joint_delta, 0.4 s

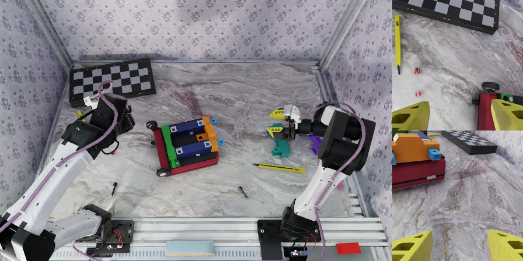R joints -22 113 67 -51 -74 -107, 360 -277 104, 33 90 -27, 94 -30 15, 48. L joints -26 63 63 -51 -23 -44, 288 244 232, 68 13 -72, 38 -90 21, 52. Camera -170 -2 953, 50 0 -86, 0 -100 0

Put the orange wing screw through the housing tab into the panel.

R500500500500500500501 L760289303595640719501
